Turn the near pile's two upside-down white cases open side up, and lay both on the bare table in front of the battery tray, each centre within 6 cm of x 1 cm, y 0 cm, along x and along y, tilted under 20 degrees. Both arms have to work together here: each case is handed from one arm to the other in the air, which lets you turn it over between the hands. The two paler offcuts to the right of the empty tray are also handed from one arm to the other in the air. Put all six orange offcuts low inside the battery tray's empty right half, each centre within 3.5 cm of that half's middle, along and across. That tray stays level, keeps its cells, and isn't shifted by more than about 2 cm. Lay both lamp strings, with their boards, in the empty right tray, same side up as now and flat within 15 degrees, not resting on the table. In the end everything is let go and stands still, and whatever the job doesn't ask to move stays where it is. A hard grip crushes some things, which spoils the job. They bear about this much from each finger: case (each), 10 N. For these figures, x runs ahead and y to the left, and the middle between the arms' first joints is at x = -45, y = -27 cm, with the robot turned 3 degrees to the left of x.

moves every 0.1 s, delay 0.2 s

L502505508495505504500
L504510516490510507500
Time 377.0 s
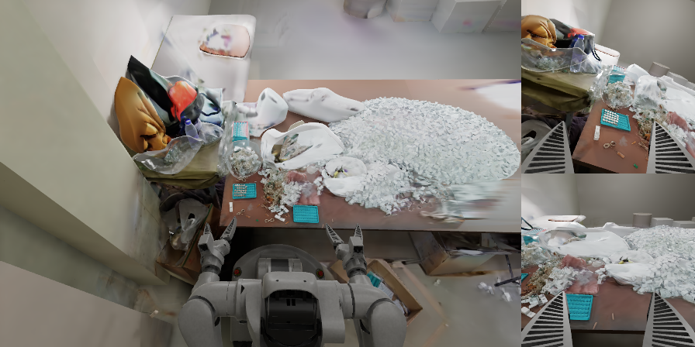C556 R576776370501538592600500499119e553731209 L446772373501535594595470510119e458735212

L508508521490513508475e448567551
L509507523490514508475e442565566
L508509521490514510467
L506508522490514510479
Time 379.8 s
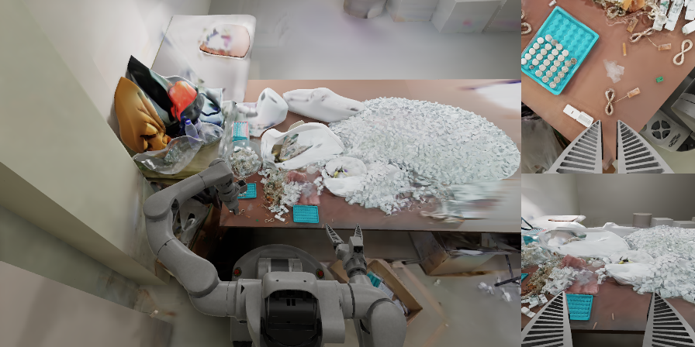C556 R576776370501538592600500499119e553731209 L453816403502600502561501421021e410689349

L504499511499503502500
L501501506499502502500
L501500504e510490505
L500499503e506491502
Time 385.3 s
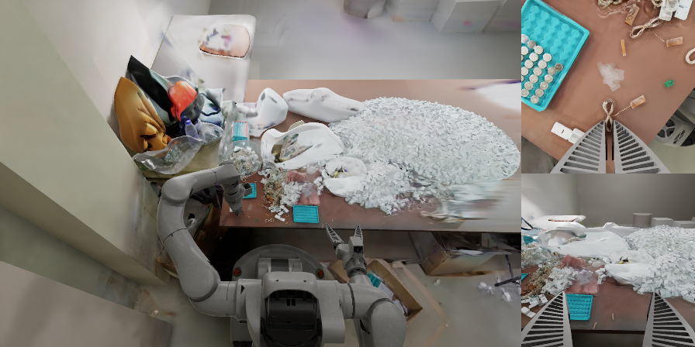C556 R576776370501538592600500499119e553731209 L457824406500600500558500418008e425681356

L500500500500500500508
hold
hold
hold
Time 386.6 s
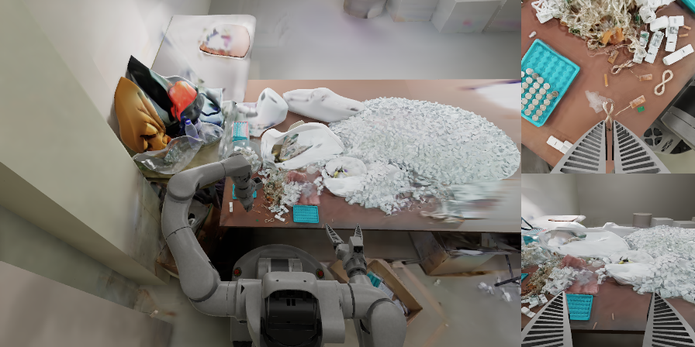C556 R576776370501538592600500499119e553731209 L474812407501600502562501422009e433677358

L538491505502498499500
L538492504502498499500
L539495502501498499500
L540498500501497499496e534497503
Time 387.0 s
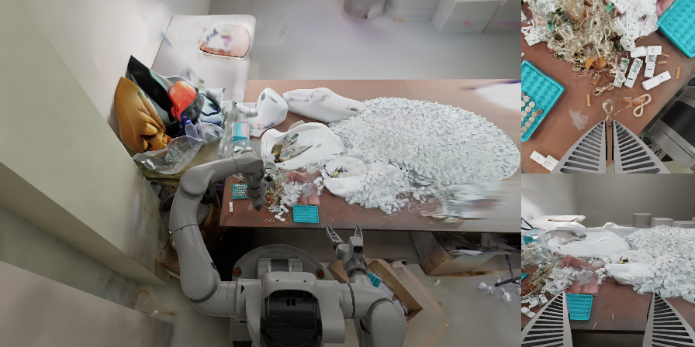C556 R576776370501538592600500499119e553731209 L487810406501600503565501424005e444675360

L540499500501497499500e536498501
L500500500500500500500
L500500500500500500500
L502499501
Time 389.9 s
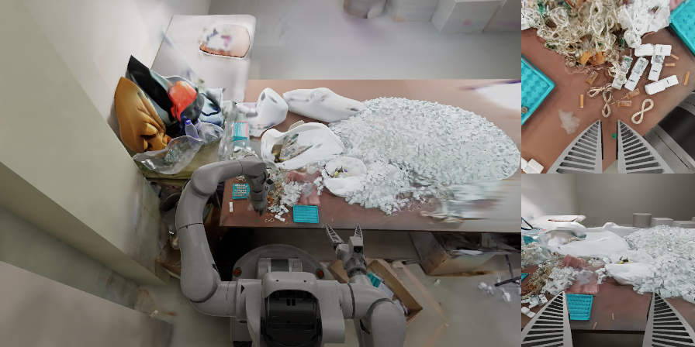C556 R576776370501538592600500499119e553731209 L485818405500600500571500429021e449675361

L501499502
L500499502
hold
hold
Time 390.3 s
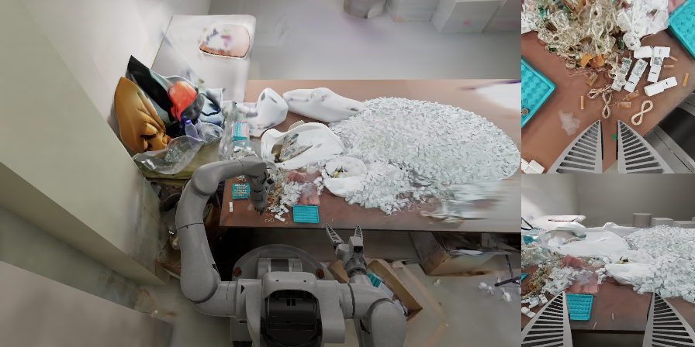C556 R576776370501538592600500499119e553731209 L486817405500600501571500429021e450675361

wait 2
L501506504499503500500
L502510507499506501500
L500512505499506501500
L501510502499505501500
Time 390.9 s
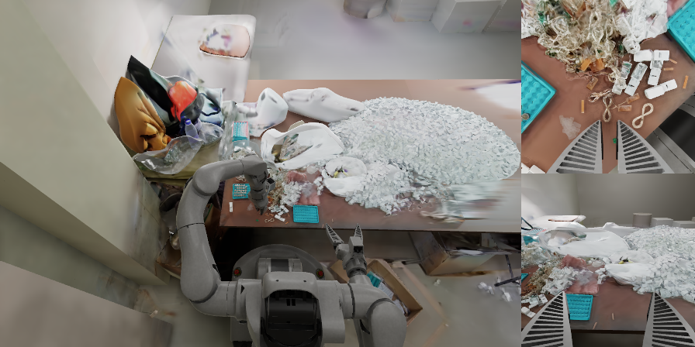C556 R576776370501538592600500499119e553731209 L487818407501600500568500427021e451676361

L499509501
L498509500
L497509500
L499508501
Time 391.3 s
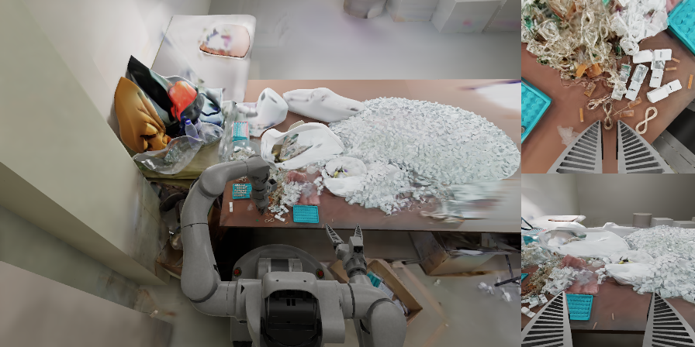C556 R576776370501538592600500499119e553731209 L487822407500600499565500424021e454679362

L499506501
L498505500
L498506500
L498505501500500500495
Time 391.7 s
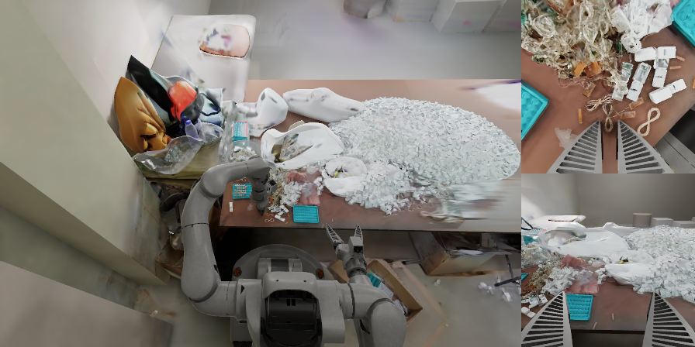C556 R576776370501538592600500499119e553731209 L488824407500600499565499424021e455680362

L498503501500500500495
L498502501500500500495
L498501501500500501495
L498501501501500501495
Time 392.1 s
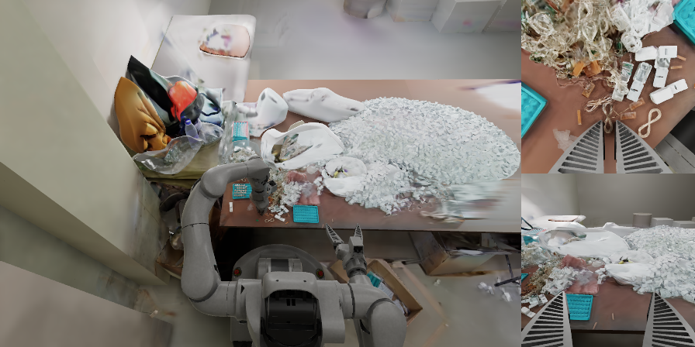C556 R576776370501538592600500499119e553731209 L488824407500600499565499424015e455681362

L498502500500501501495
L500501498499500500495
L499501499500500500495
L498501499500500500495
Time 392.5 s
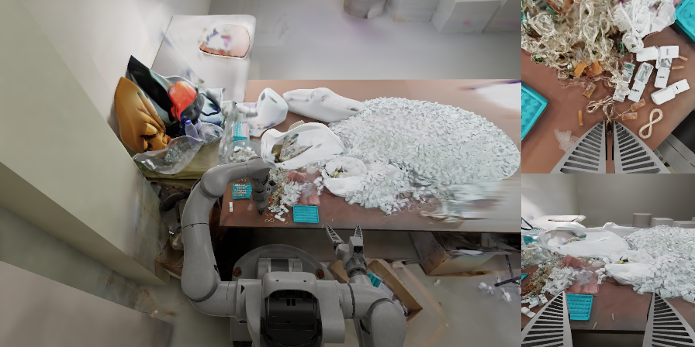C556 R576776370501538592600500499119e553731209 L487824408500600499565499424008e455681362

L498501499500500501495
L498501499500500501508
L499501499
hold
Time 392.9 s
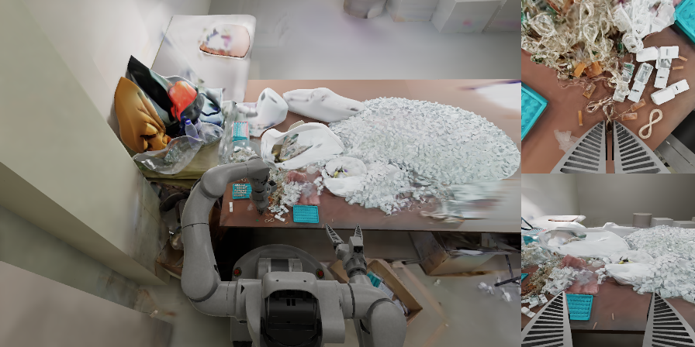C556 R576776370501538592600500499119e553731209 L487824408500600500565500424008e455681362

hold
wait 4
L498495498
L497490496
L510477497501499500500
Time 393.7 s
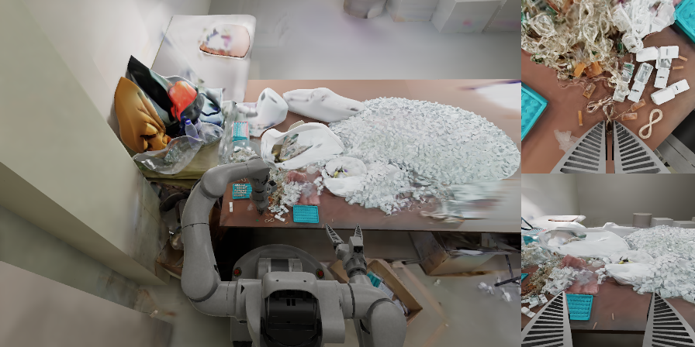C556 R576776370501538592600500499119e553731209 L487824408500600499565500424009e455680362

L524467501501497499500
L532470503502497499500
L532479504502498500500
L533483502501498500500
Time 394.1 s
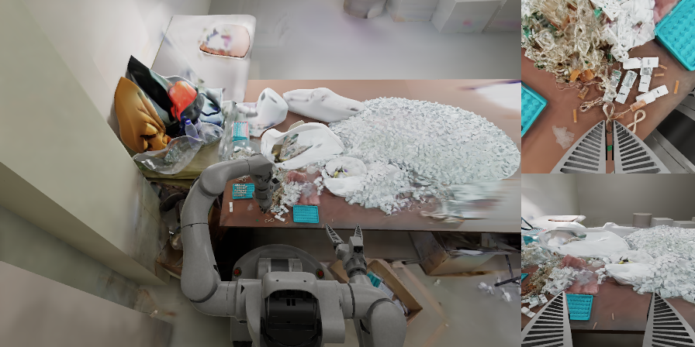C556 R576776370501538592600500499119e553731209 L494815407501600500568500426009e457676361

L535488502501498500500
L537492502502498500500
L538495500501498499500
L537500499501498499500
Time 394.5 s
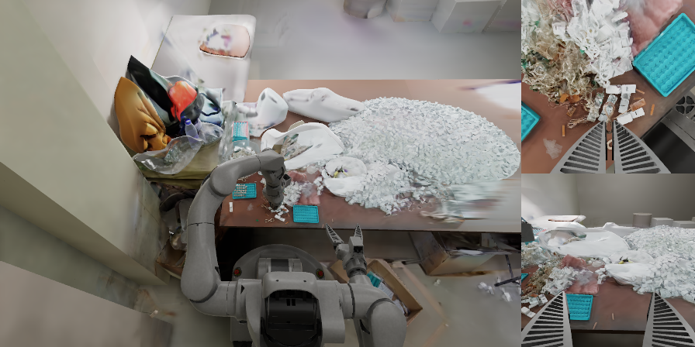C556 R576776370501538592600500499119e553731209 L508810408501600502570501429009e466676359

L537504499501497500500
L538506498501497500500
L535510497
L530513497500499499500
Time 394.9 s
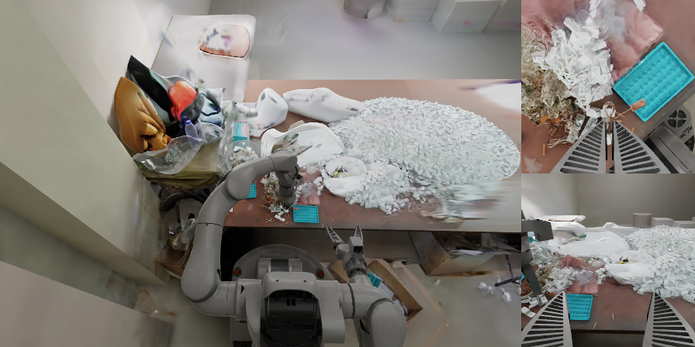C556 R576776370501538592600500499119e553731209 L524811408502600504574501432009e479681357

L525514497500499499500
L519512498501499500500
L513509497
L508508497
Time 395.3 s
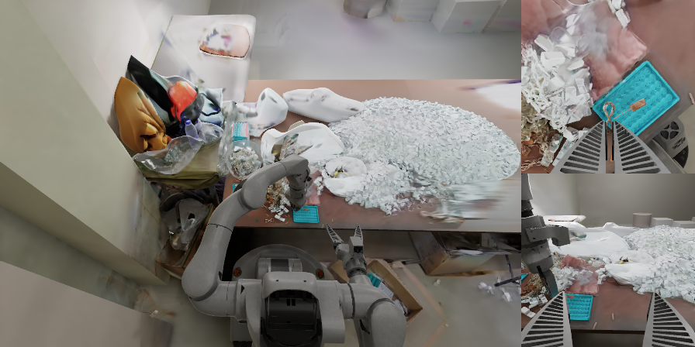C556 R576776370501538592600500499119e553731209 L533815408504600505575501434009e488687354

L506509498500499500500
L504509499
L503507499
L503505499
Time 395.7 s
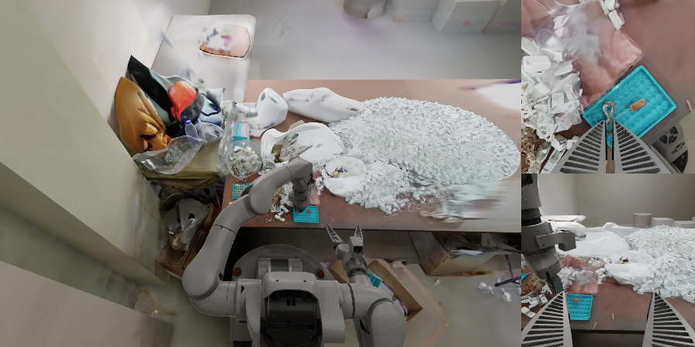C556 R576776370501538592600500499119e553731209 L536819408504600505576501434009e492691351

L501504500
L500504499
L499505499
L498506500
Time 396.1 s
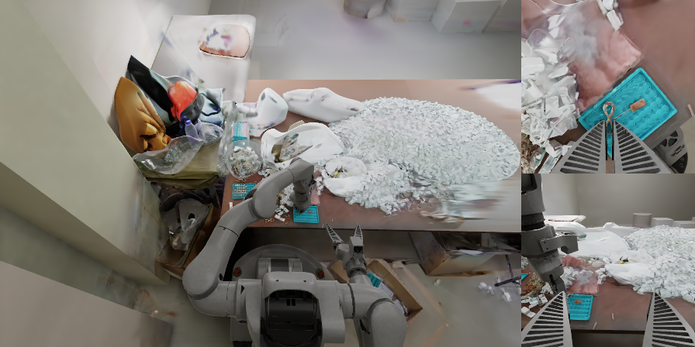C556 R576776370501538592600500499119e553731209 L537820408504600506576501434009e495694349

L499504500
L499502499
L498501499
L498500499500500501514
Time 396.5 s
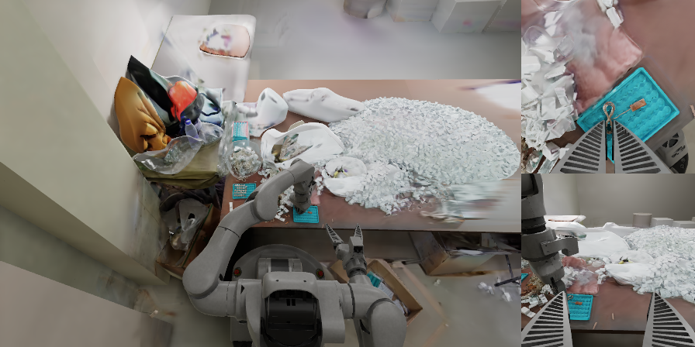C556 R576776370501538592600500499119e553731209 L538822408504600506576500434009e496695349

L498500500500500501510
L500500499500500500505
hold
L502499500
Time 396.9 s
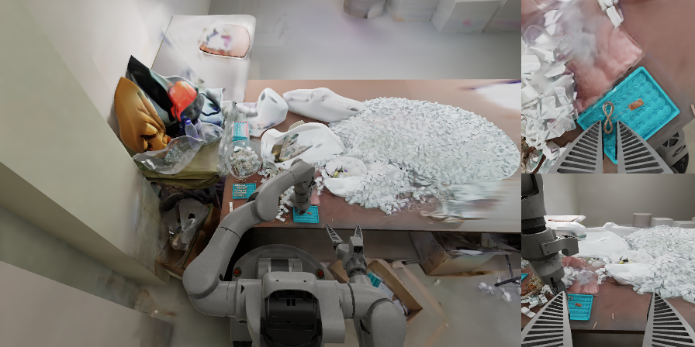C556 R576776370501538592600500499119e553731209 L536822407503600506575502434018e496696348

L502499501
L502499500
hold
hold
